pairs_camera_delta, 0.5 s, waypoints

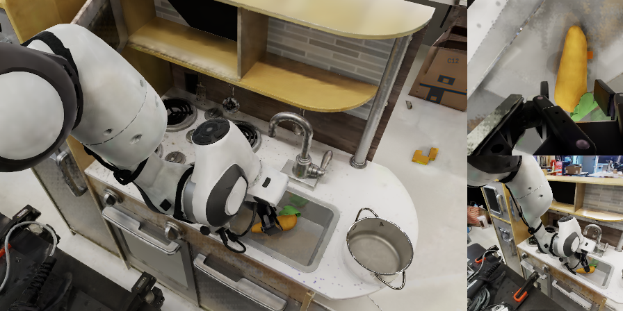R 94 148 906, 38 56 74, -19 -73 65, 52. Camera 832, 0 -65 -76

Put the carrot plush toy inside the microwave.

position x=+14 y=+17 z=+32 rotation rx=+1.1 ry=+0.3 rz=-1.0 grip=-4
